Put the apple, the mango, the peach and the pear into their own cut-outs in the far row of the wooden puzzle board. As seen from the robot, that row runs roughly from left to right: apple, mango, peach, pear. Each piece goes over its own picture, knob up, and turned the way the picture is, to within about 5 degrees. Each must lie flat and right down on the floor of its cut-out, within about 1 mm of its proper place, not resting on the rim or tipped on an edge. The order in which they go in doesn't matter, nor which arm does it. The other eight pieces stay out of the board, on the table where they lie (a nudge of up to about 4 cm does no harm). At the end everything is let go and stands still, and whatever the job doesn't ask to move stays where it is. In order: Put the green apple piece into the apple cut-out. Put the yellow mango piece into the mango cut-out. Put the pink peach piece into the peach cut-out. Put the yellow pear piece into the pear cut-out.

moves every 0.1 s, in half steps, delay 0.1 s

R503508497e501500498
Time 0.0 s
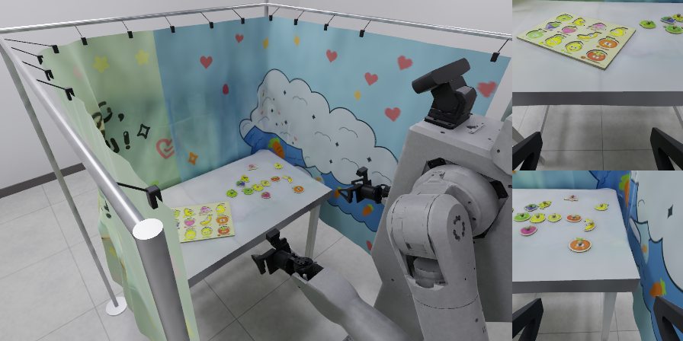C534 R603706519442533575579500561089e697700390 L509714438442538572578499563089e614699318 E500542

R505528488495500496500e508496491
R513564475489500491500e514490480
R524598458483500486500e519482467
R535626438477500484500e526476456
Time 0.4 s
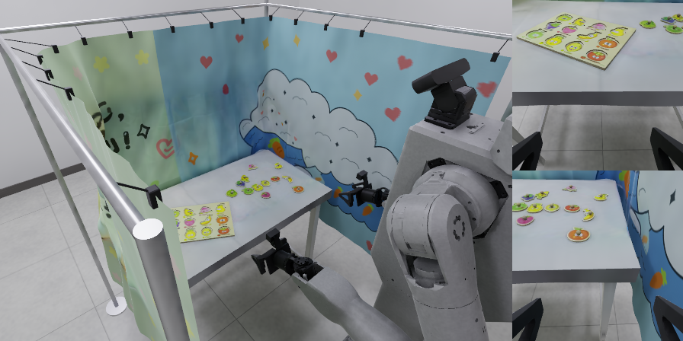C534 R605713517444538574579499561089e699699388 L509714438442538572578499563089e614699318 E500542

R546646422472500480500e529470449
R559660406471500479500e532464446
R569666391471500476500e534460443
R577668374468498473500e535456441
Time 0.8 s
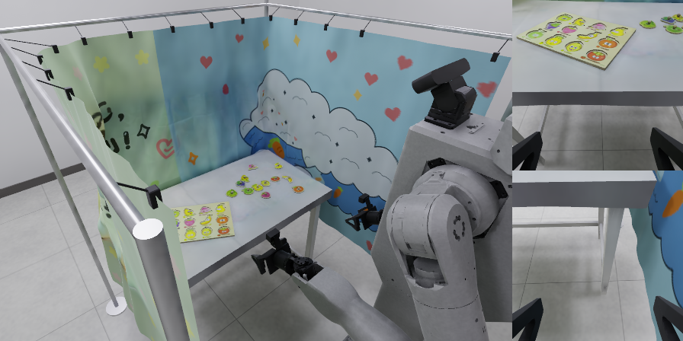C534 R615741502450557565579499561089e704693379 L509714438442538572578499563089e614699318 E500542

R586660361466498475500e533452441
R594648354466500475500e531450443
R597636347468498476500e532448446
R594620347469498477500e528450450
